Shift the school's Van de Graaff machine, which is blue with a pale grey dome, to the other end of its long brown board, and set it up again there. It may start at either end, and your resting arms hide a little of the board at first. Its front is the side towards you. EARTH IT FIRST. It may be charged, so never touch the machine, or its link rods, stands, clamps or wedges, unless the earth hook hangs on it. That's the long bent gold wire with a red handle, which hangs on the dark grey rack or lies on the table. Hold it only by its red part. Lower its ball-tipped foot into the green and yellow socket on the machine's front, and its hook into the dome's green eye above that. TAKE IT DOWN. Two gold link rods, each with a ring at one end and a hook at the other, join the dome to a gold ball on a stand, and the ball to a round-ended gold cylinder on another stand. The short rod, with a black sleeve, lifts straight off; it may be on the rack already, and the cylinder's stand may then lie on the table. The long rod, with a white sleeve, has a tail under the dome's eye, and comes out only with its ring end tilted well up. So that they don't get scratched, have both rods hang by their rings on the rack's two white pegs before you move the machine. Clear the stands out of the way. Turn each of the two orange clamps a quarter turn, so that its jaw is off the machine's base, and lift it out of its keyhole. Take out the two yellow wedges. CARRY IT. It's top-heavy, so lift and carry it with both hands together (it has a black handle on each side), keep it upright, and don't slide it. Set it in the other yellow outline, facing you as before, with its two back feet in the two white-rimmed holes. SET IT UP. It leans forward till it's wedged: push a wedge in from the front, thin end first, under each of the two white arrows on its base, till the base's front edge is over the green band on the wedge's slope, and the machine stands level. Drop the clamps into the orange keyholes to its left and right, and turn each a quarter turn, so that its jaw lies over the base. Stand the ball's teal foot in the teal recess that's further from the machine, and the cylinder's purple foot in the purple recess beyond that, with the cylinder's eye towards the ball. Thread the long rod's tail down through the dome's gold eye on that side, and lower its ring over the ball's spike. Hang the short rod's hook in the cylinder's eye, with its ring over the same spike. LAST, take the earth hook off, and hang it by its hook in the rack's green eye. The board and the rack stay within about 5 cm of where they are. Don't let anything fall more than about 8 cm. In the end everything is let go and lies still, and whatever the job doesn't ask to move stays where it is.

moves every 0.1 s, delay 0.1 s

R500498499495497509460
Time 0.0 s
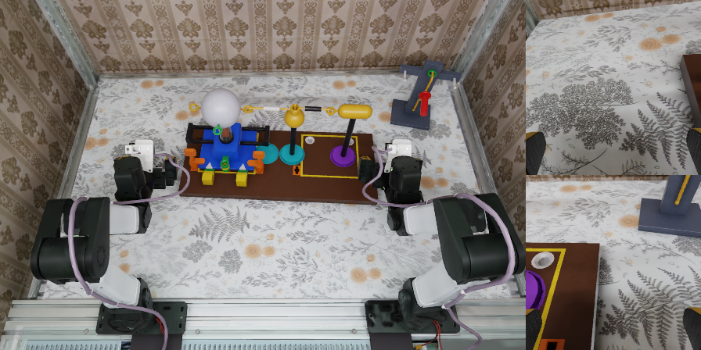C560 R573723391505545589600498496093 L418723393491542590599510505093

R499495499489494519460
R506482504489494526471
R510465511493495529490
R511464512494496530495
R510470509492496530500
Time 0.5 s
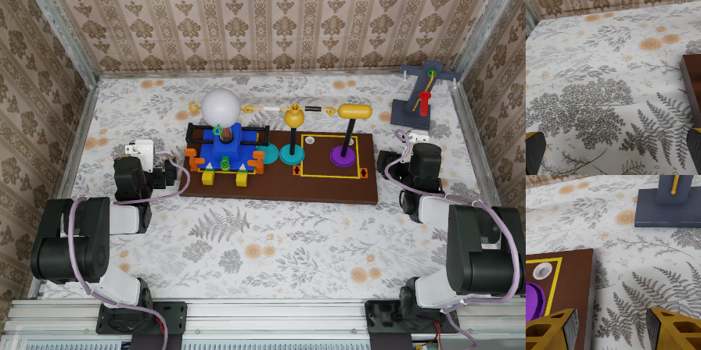C560 R579719393494553585598518495044 L418723393491542590599510505093

R510471509491496530500
R511468510492496530500
R513469514493496529500
R515473516493496529500
R518481522494497528500
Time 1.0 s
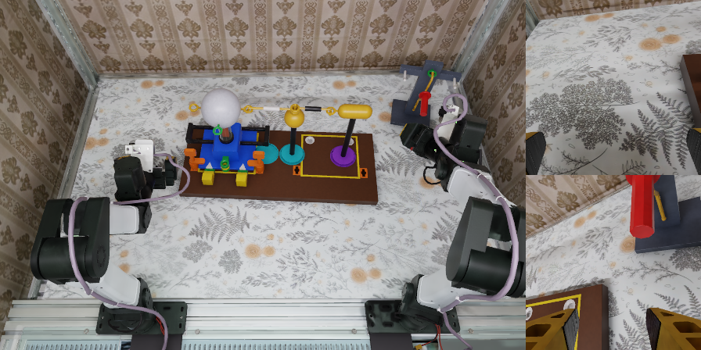C560 R590704402477553582586550492044 L418723393491542590599510505093

R522484529495498526500
R521494532496498521500
R520501532497498517500
R509502519498498512500
R502499508499498508500
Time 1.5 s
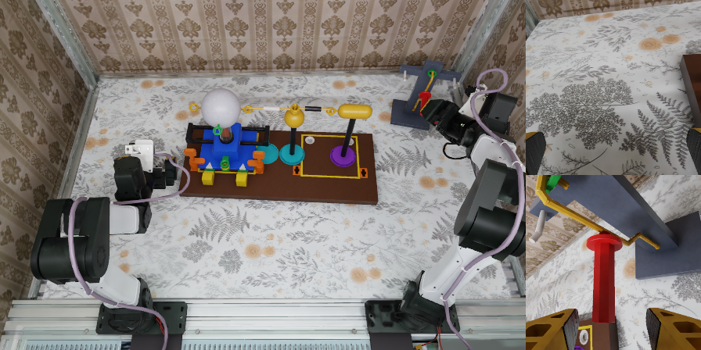C560 R600704414468551580574566488044 L418723393491542590599510505093

R498493501500498506500
R498490502501498504500
R499491502501498503500
R500491502502498503500
R500493501501499503500
